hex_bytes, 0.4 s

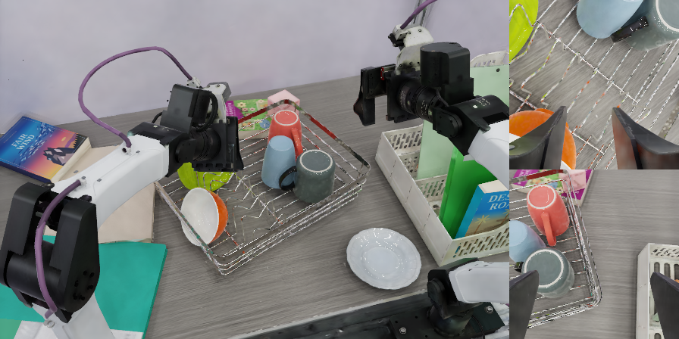R 238 591 752, -31 37 88, 94 0 34, 92. L -46 696 692, 42 62 66, 91 -29 -30, 36. Camera 890, 0 72 69, 100 0 0

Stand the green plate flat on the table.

8008008008008008000139025E07C87FE7B7A439B2
